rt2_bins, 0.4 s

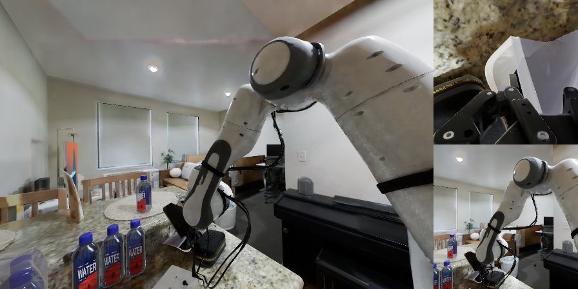R 618 10 46, 35 0 -94, 94 0 35, 39. Camera 112 325 445, 70 -71 1, -71 -70 -2

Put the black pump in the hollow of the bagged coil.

0 122 129 144 128 127 128 255
